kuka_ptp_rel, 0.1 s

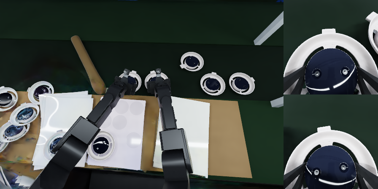R joints -45 8 21 -44 -19 3 44, 680 -173 35, 66 13 -74, 21 -98 1, 87. L joints 50 4 -40 38 28 6 -39, 669 -4 39, 65 -25 -72, -36 -93 0, 87. Camera 304 -127 816, 35 5 -93, 6 -100 -3

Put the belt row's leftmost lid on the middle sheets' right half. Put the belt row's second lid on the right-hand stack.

R: PTP_REL {A1 -0.22, A2 0.13, A3 0.03, A4 -0.55, A5 -0.12, A6 0.17, A7 0.33}
R: GRIP(79.5)
L: PTP_REL {A1 -0.05, A2 -0.31, A3 0.16, A4 0.90, A5 0.06, A6 0.00, A7 -0.32}
L: GRIP(79.9)
